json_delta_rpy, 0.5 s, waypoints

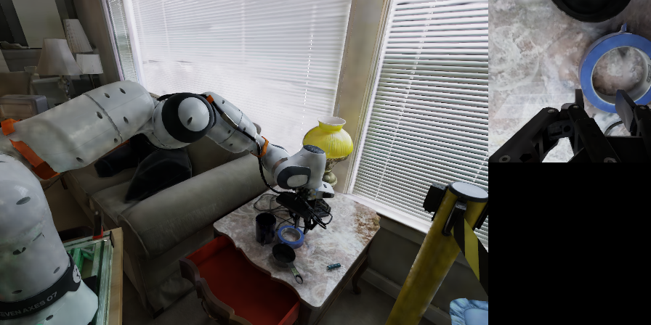R 728 126 81, 2 3 -100, -31 95 2, 39. Camera 236 -437 728, 36 82 -45, 92 -40 0

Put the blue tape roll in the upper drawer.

{"arm": {"position": {"x": -2.4, "y": -6.8, "z": -51.4}, "rotation": {"roll": -1.7, "pitch": 1.1, "yaw": 1.9}, "grip": 0.43}}
